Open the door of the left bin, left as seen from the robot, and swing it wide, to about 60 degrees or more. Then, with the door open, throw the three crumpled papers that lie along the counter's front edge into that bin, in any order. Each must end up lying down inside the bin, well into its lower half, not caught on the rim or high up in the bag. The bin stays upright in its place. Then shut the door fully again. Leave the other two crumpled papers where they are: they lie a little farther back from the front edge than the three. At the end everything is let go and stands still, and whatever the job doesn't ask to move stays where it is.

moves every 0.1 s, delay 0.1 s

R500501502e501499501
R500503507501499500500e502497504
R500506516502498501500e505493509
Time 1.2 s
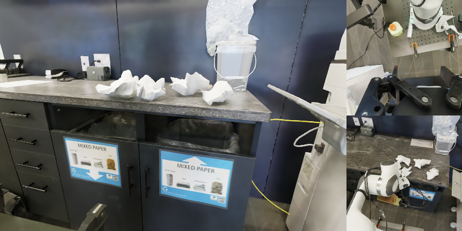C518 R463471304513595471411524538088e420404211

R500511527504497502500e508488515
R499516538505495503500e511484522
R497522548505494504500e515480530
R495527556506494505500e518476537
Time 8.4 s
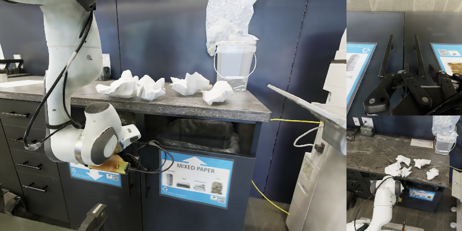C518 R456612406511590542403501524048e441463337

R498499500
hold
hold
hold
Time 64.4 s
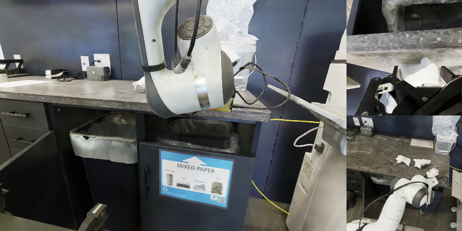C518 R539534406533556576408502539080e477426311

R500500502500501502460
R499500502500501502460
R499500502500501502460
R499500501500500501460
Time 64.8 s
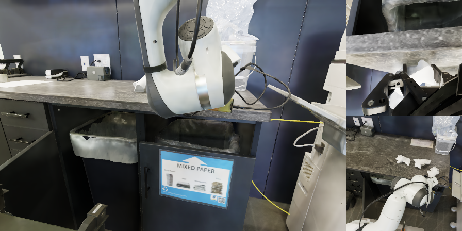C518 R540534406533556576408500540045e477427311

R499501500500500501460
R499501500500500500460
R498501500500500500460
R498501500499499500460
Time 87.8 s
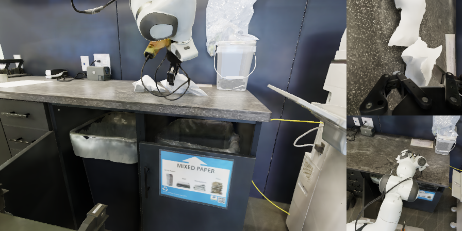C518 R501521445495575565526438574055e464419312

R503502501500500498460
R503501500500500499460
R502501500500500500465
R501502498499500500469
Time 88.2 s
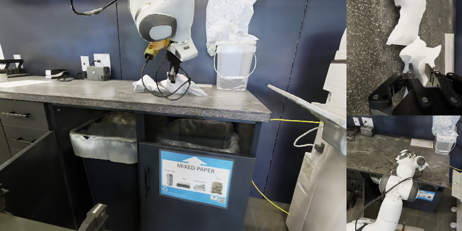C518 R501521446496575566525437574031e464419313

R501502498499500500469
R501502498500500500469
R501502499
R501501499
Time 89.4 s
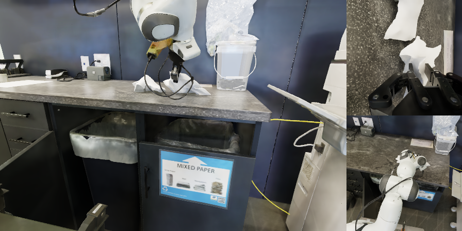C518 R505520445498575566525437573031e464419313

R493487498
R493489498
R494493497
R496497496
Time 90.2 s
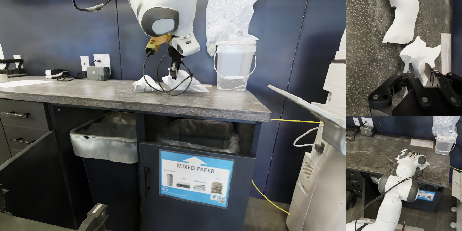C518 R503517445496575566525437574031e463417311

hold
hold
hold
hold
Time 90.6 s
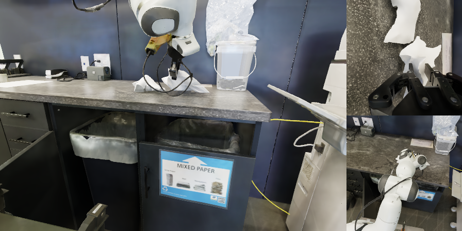C518 R503517445496575565525437574031e464417311

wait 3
R512499496500493500490
R525498491500485500490
R528497489500478500490
R528495492501475500490
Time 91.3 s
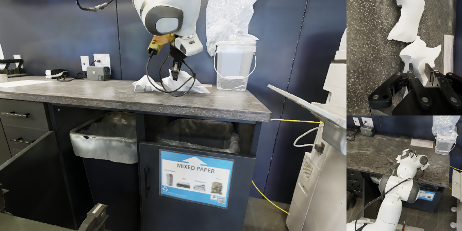C518 R506518442490577563517439577031e466417310

R523495497502474500490
R516496502503473500490
R514499506504473500490
R516503508505473501490
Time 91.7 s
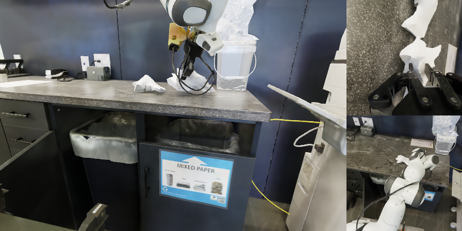C518 R511516436474578556497441581031e473418307

R519505509505473501490
R521505509505473501490
R521506510505474501490
R520506512506476501490
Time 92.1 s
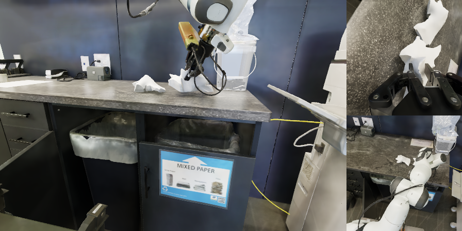C518 R514517433459579547477442578030e479424308

R517511515506483501490
R514515516507490501490
R511513516506494501490
R508508514506496501490
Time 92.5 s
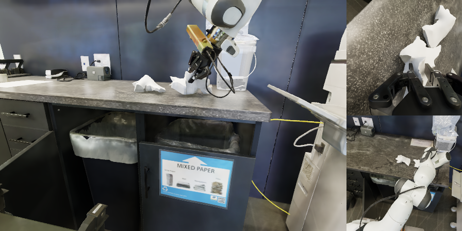C518 R517520433453578542468441574030e483431310

R507502513505497501540
R507502512505498501540
R506502511505498501540
R507502511505498501535
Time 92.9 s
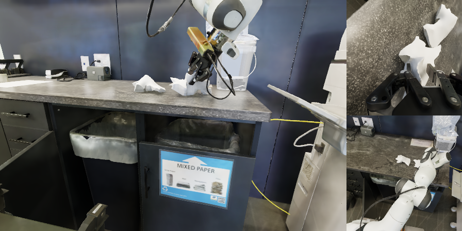C518 R517521434453578542467440573049e484434311

R507501509505499501526
R507499507504499500517
R505497505502500500508
R502496503
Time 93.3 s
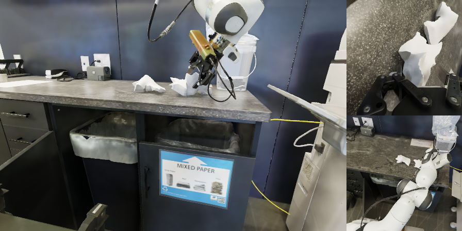C518 R519522436452576544467437570075e486437311

R499496502
R498498500
R498500499
R498501498
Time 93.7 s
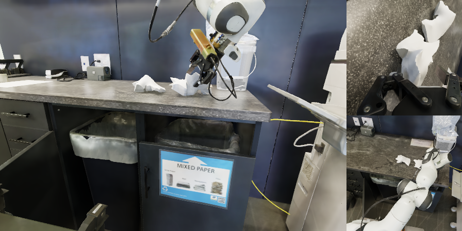C518 R519521437452575545466437570075e486437311

R498501498
R499501498
R508486490
R518471481
R528456473
R535446467
R526458473
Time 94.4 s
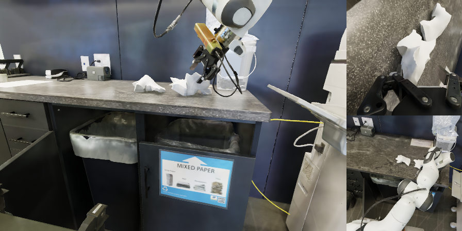C518 R526510431451575545467437570075e487434308

R514474482
R503490491
R498500496
R498502497
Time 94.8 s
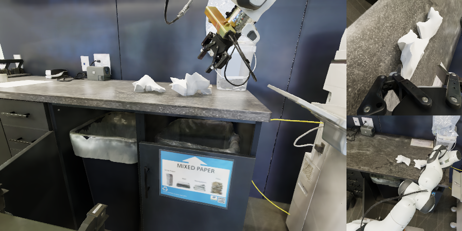C518 R529505428451575545466436569075e488431306

R498502497
R499501497
R500500497
R500499497
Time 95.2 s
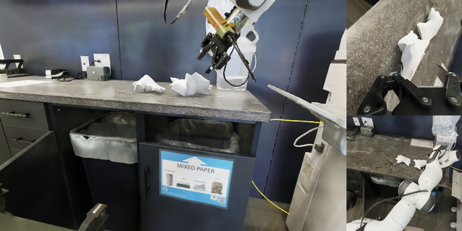C518 R528506428451575544467437570075e488431306

R500498498
R500498498
R500498499
hold
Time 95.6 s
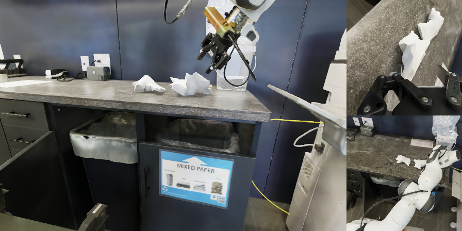C518 R528506427452576544467438571075e487431306

hold
hold
hold
hold
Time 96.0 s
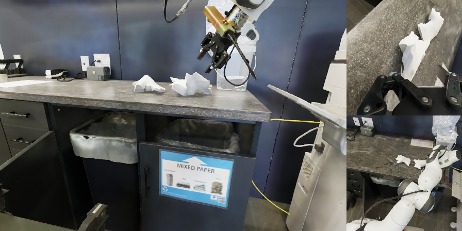C518 R528506427452576544466438571075e486428305

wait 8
R489497494502496493500
R478495487503493486500
R466491478504489480500
R459488470504487476500
R455488465504486475500
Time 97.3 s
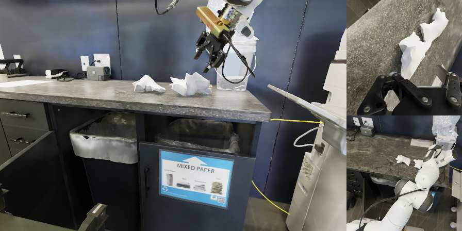C518 R522504426463582545450442565075e479419302

R453491462503486474500
R451496462503486476493
R449500465503485477493
R460502471502488482495
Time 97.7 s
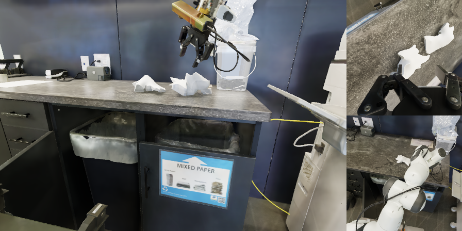C518 R510502420476587544433453557068e468407296

R460505476501488484485
R459507480501487485484
R459508485501486485488
R455509488502486485483
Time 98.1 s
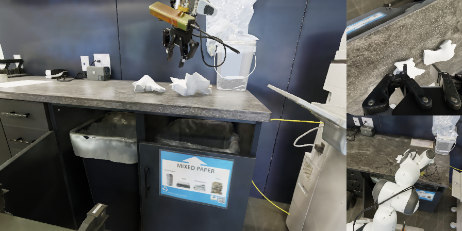C518 R497504415486589543420465548050e459400290

R453510490502486485485
R454510490502486485488
R453510491502485485483
R453510491502485485484
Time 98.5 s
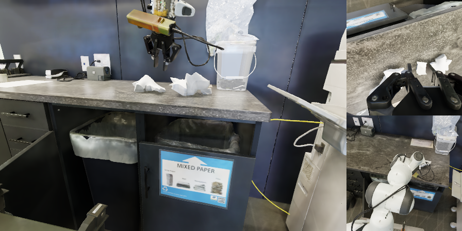C518 R485508413493590543411475538037e453398288

R454509492502486485484
R454509492501487486476
R453509492501487486485
R455509493502488486486
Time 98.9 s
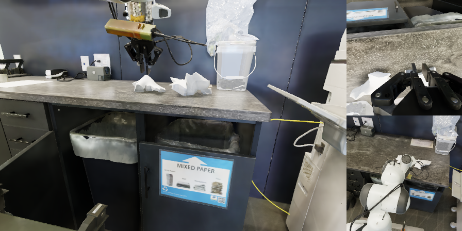C518 R471512412500590543404488525010e449396287

R456511492502489489490
R456512491502490492495
R456513491502490494500
R470508494501493496500
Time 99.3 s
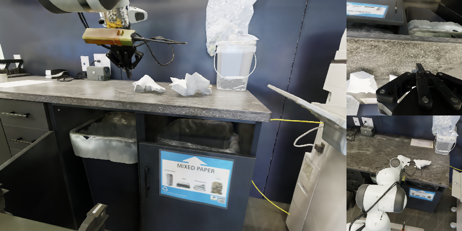C518 R457516409504589545401498514000e445396287

R469509494501493498500
R468510494502493499500
R462513492502492499500
R468511494501494499500
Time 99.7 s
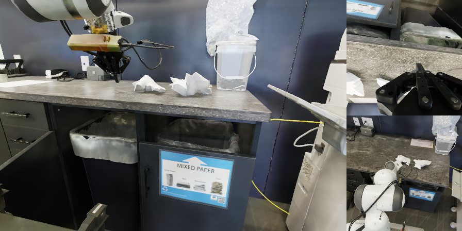C518 R446520406502588547400499506000e443396288

R466513494501493499500
R464515495501493499500
R460518494502492500500
R467516497501493500500
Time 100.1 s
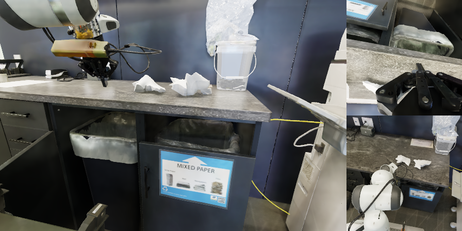C518 R435524403499588548400500499000e440396289

R466519497501493500500
R465520497501492500500
R460523496501492500500
R467520498501493500500
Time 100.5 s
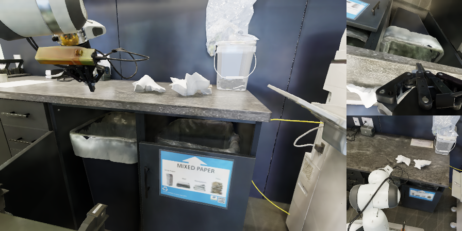C518 R426528400496587549400499493000e437397291

R467521497501493499500
R466523495501492499500
R463526492501491499500
R470522495500493499500
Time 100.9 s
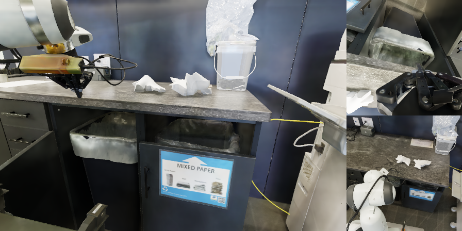C518 R415533397492586550401499485000e432399294

R471524494500493499500
R470525493500493499500
R468527491500493499500
R473525493500493499500
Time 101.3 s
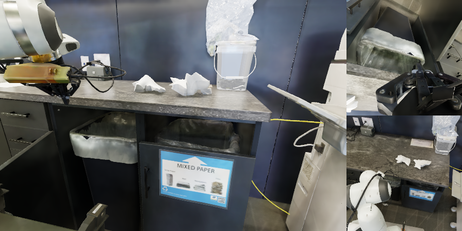C518 R406538393488586549402499479000e427401297

R476523494500493498500
R481521497500494498500
R483519498500494497500
R485517499500495497500
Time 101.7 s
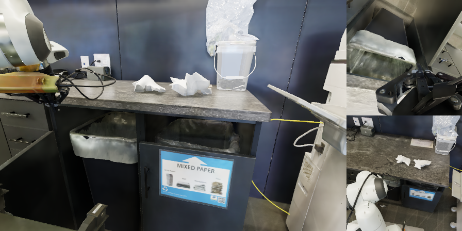C518 R398544389485587547404498474000e422403299

R487515500500495498500
R490514501501496498500
R492513502501496498500
R491513501501496498500
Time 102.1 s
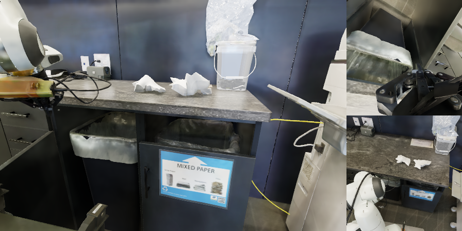C518 R395546387484587547404498472000e420405300

R491512501500496498500
R491512502500496498500
R493510503500496498500
R495509504501497498500
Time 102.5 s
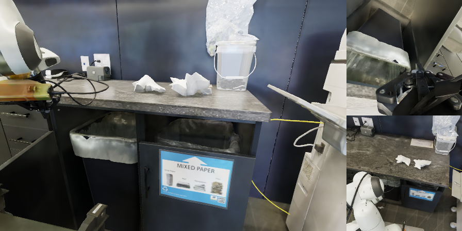C518 R394547386484587547405498470000e419405301

R495508505501497498500
R496507505501497498500
R497507505500498498500
R498507506500498498500
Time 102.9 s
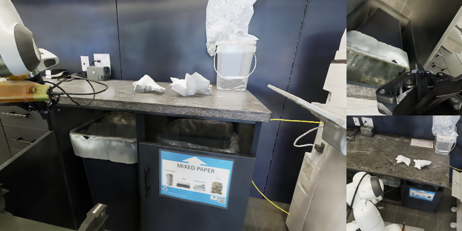C518 R393548386484587547405499469000e418406302

R498506506
R496505506
R496503505
R497502504
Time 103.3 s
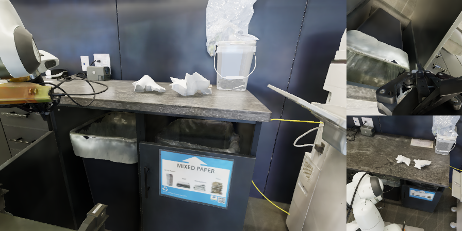C518 R393549387484587547405500468000e417407302

R499501502
hold
hold
R502499499
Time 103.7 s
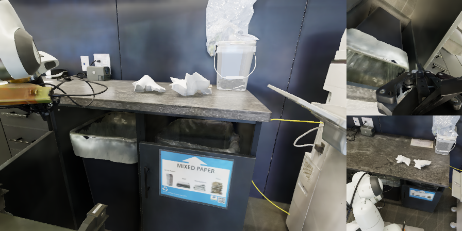C518 R392549388484587547405500468000e417407303

R502499499
R502499499
R502499499
R502499499
R501499499
hold
R500499498
R500499498
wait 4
R489505492500497499500
R478512485500495499500
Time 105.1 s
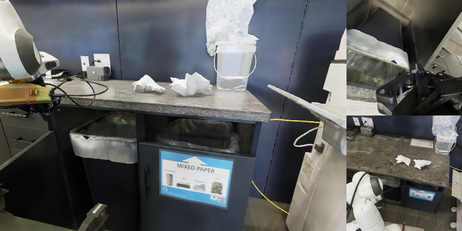C518 R392550388484587547405500468000e416408303

R468519478500493499500
R471520481500494499500
R469523482501494500500
R468524485502493500500
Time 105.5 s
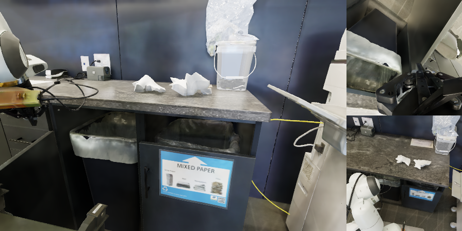C518 R384553381482588543408500462000e412409303

R464526485502492500500
R470522490502494501500
R466521493503493501500
R463520496503492501500
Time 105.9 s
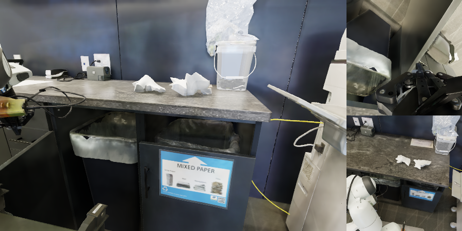C518 R374559375479589541410499455000e407412304

R458521495503491500500
R464518498503493501500
R462518497503493501500
R459518497503492501500
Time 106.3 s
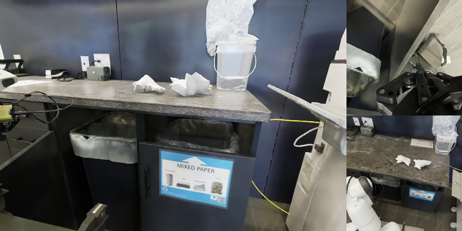C518 R364562372476589538414499449000e402415304

R454518497503491500500
R462516499503493500500
R463522498502493500500
R463527497502493499500
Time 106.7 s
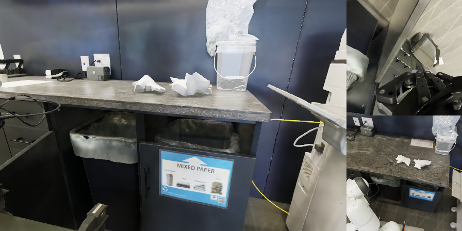C518 R351565369472589537419499441000e396419304

R460532497501492499500
R469528499501494499500
R478537501501496499500
R488546504
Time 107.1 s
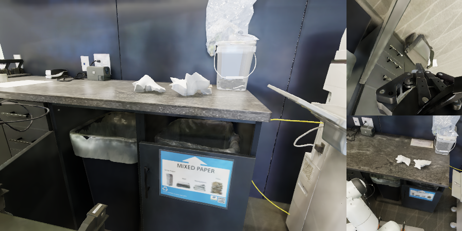C518 R343572368470589535423499437000e392426306

R493555504
R494547505
R505543507502502500500
R516538509503504501500
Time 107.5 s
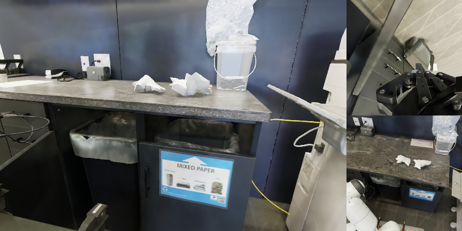C518 R344584367473590533422500437000e389433310

R519530509503504501500
R528522510503505502500
R535514512504506502500
R537509512504506502500
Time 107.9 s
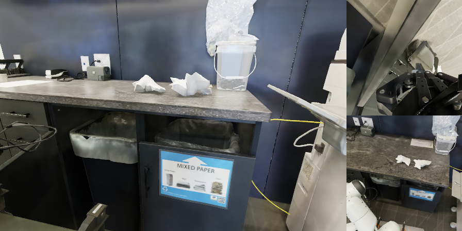C518 R351589369474590534419500441000e389438312

R539506508504506502500
R541504506504507502500
R545504505505508503500
R551504508505510502500
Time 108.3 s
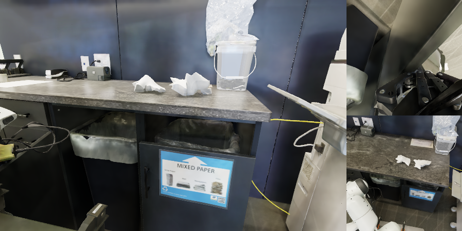C518 R361589372475589538416500446000e392439316

R556505511506511502500
R554506512505511502500
R552506515505511502500
R550505517506511502500
